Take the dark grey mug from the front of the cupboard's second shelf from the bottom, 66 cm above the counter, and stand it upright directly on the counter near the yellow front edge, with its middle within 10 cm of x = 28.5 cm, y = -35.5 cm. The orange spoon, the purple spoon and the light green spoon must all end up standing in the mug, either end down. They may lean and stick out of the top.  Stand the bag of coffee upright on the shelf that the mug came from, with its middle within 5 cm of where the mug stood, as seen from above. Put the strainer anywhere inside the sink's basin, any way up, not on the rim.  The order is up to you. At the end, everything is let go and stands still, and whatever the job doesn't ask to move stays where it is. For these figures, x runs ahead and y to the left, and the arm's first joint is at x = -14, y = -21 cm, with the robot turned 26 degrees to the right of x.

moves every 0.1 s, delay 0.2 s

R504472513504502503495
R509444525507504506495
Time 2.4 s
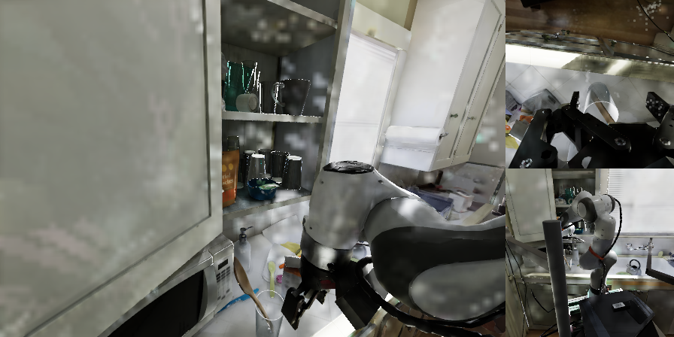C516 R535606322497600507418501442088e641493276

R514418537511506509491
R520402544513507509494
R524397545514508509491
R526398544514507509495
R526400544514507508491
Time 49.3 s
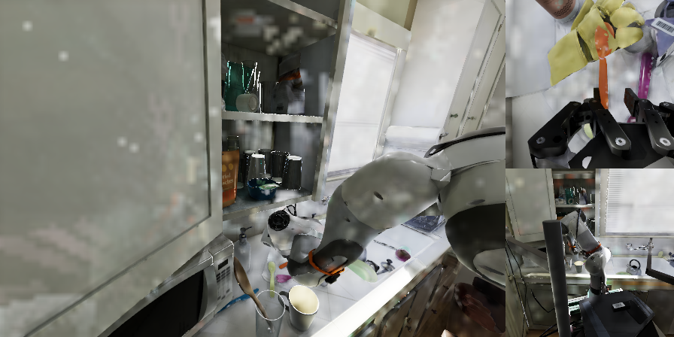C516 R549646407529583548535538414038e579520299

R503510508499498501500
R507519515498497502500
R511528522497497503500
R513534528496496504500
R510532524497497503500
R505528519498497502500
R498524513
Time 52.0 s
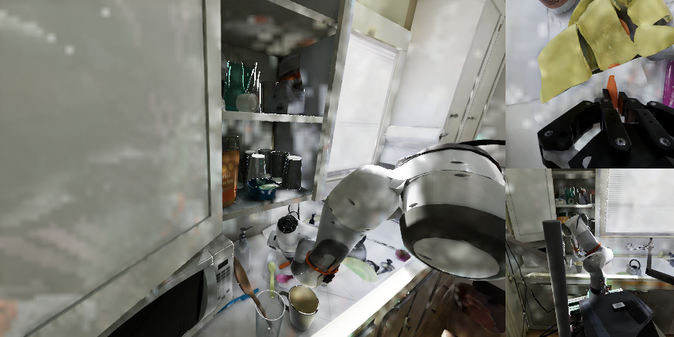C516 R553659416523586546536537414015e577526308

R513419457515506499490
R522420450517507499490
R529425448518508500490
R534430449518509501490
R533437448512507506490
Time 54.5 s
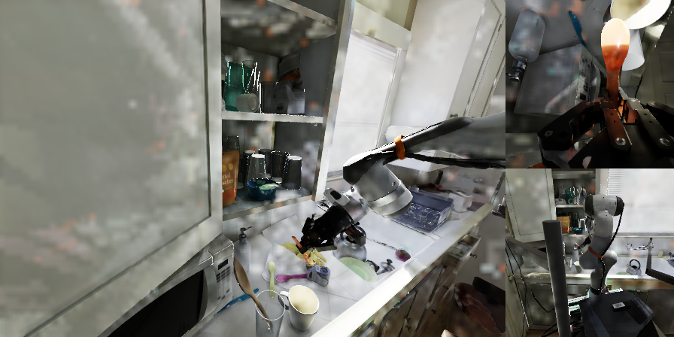C516 R541599365424561479530506405015e640493294

R504542476483491504490
R507537480488495498490
R509530480490496496490
R512527479491497496490
R513527478491497496490
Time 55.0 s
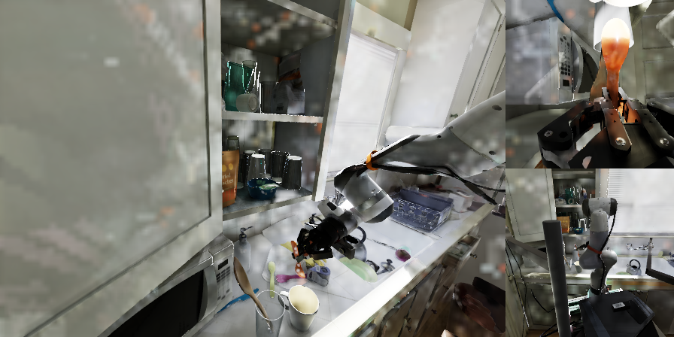C516 R537603361418541461541496409015e628495306

R513527480492498495490
R511522483494498496490
R507513488497498497490
R504504493
R502498497
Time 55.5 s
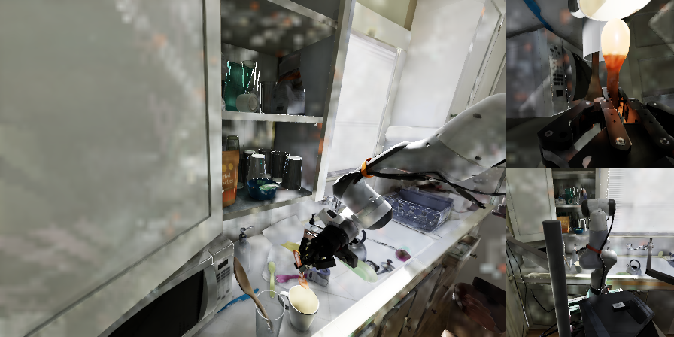C516 R540610357419540456542488410015e625496309

R501495500
R501495501
R500495501
R500496501
R500497500
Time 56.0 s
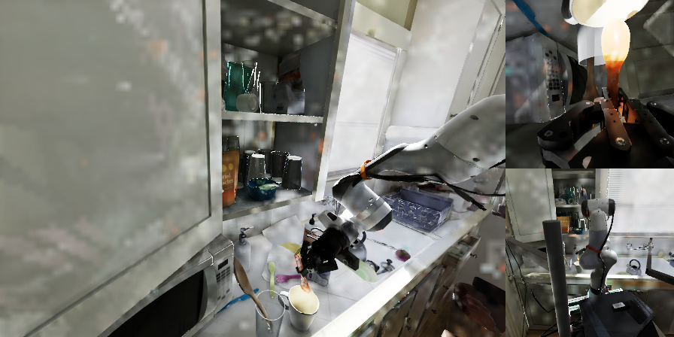C516 R541611355421541455544487411015e625497309

hold
hold
hold
hold
hold
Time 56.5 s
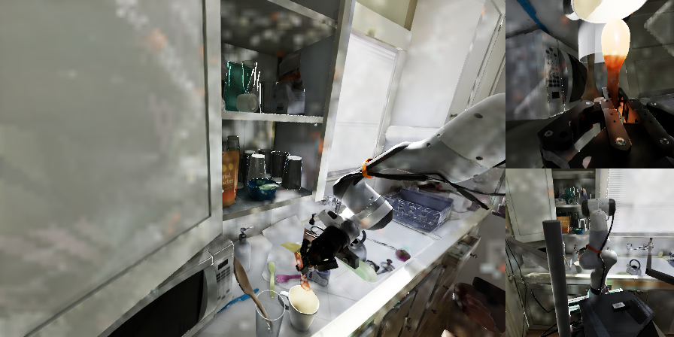C516 R540609355420541455544488411015e626496309

R500517499
R500532499
R499546500
R497556501
R494554503
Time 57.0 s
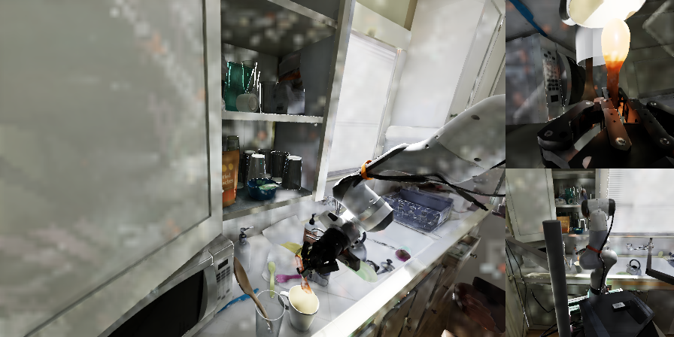C516 R541612354421541454544486411015e624497310

R492550504
R491540506
R490532509501501503490
R490521510501501503490
R490512510501501504490
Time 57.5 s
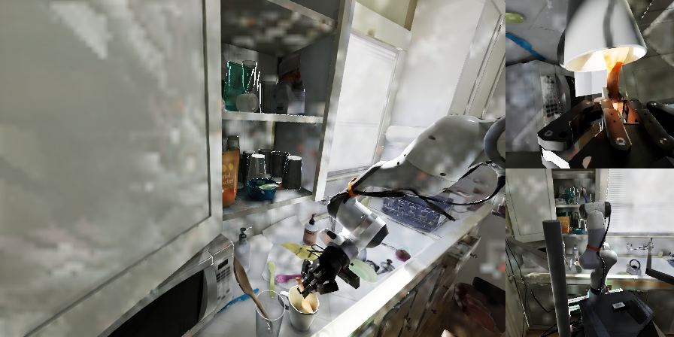C516 R543629352422543454544485411015e615502317

R490506509501501504515
R491504509501501504515
R491503508501501504515
R491504508501501504507
R493505506501501503500
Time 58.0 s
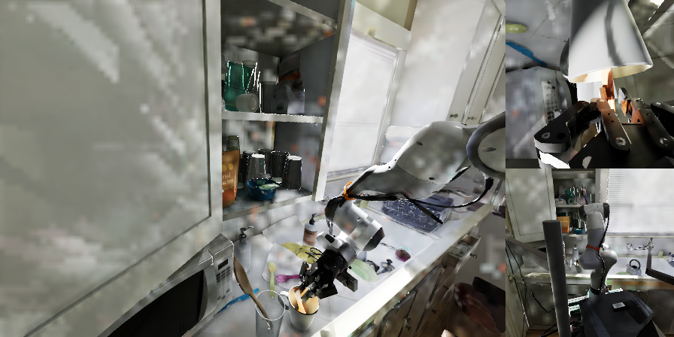C516 R542632353422543454544485411027e612504320

R496505504
R498503502
hold
hold
R500498500
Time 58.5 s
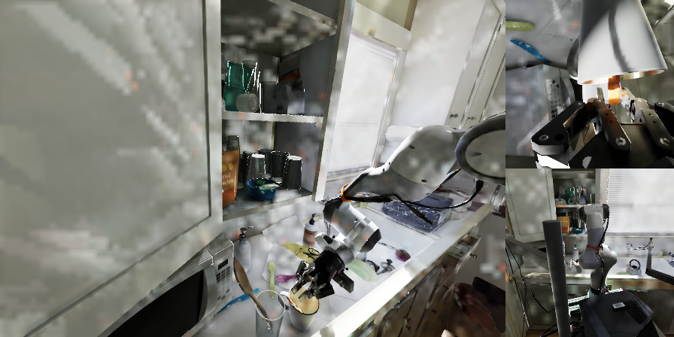C516 R540633355421541455543487411030e611506322

R500498499
R511486505
R522473511
R531469519505501492500
R538468524509503484500
R535477526516505473500
R530486524520507466500
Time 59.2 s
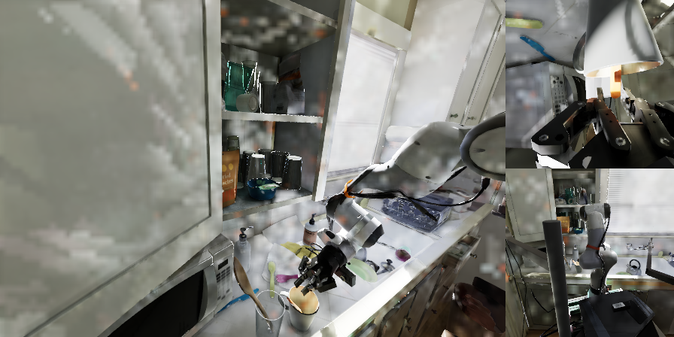C516 R545630360421544457543488410030e614504320

R525496520523507462500
R520503518524507461500
R515512521525508462500
R513518527525508462500
R504528537523508466505
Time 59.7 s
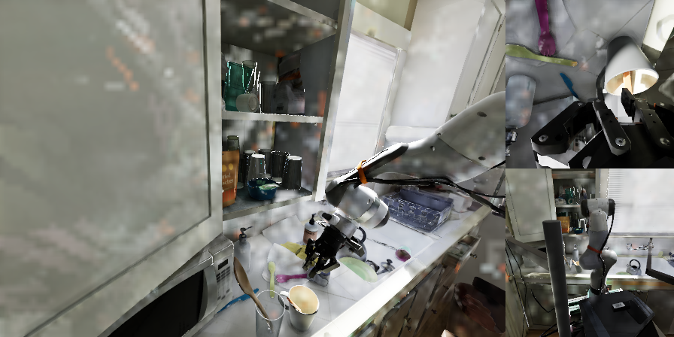C516 R554628373447582478533496406030e624496308

R496537545522507469505
R487546552519506473507
R479552558517506476500
R481540546512504484500
R486525534508503491500
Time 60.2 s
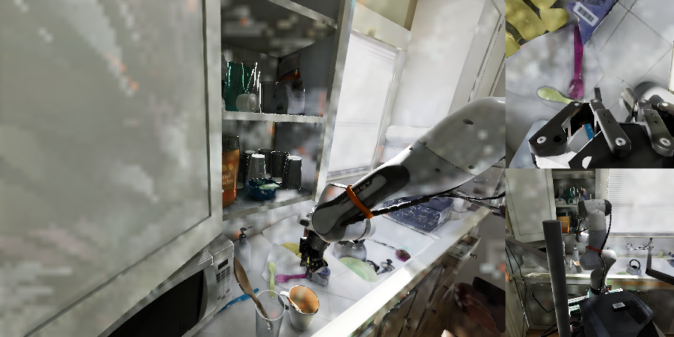C516 R556638385484599505527509404038e616499309

R492510522506501496500
R496499515505501498500
R497493511504501499500
R497493507504500499500
R496495504
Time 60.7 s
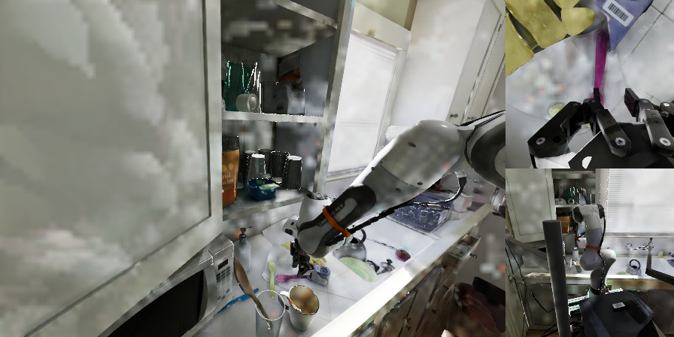C516 R552648393495599511525512404039e603506315

R498497501
hold
hold
hold
hold
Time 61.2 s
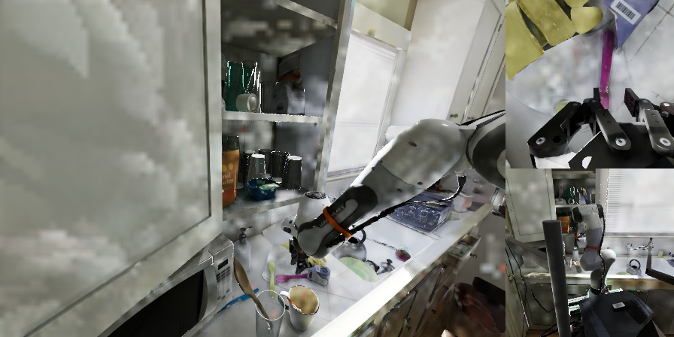C516 R551647395496599514525515404039e603506314

hold
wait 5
R500512501500501500500
R499524503500502500500
R498535505
R497543507500504499500
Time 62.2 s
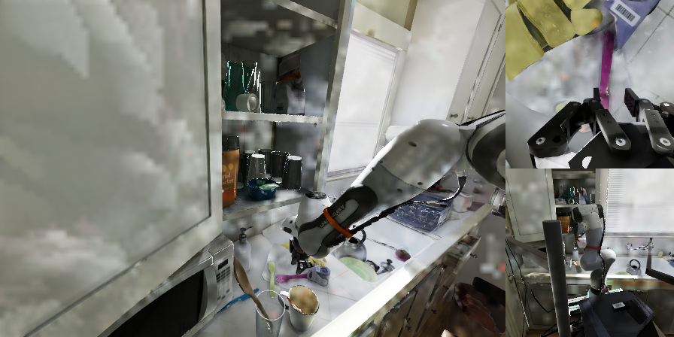C516 R552647395496599514525515404039e602507314

R495539507499504500500
R493531508499503500500
R491524508
R490519508
R490514506499502502500
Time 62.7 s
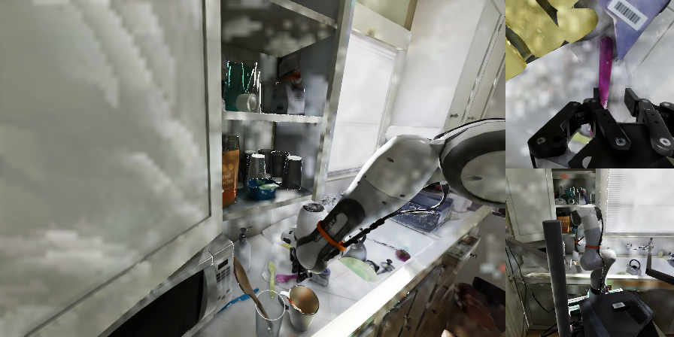C516 R553658395499599515524515404039e597512318

R491510505499502502500
R492507505499502502500
R492505504499502502500
R492505504499502502461
R492505504499502502461
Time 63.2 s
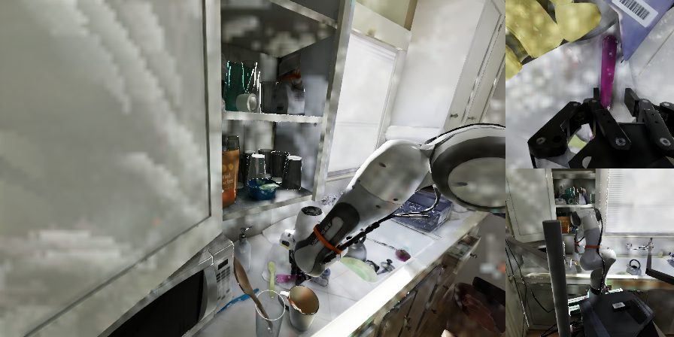C516 R553661396499599516524515404039e595514320

R494505504499501502465
R496505503499500501475
R499503502499499501485
R500503500499499500486
R501503499499499499486
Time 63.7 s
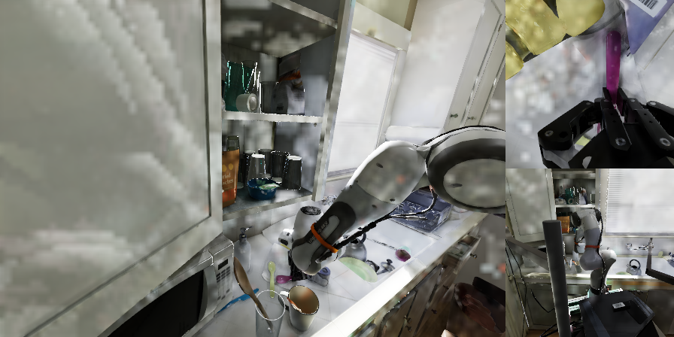C516 R551661397497599515521515403014e595515321

R501503498
R501503498
R502503498
R502503498
R495486496
R488469494
R483452491500500500490
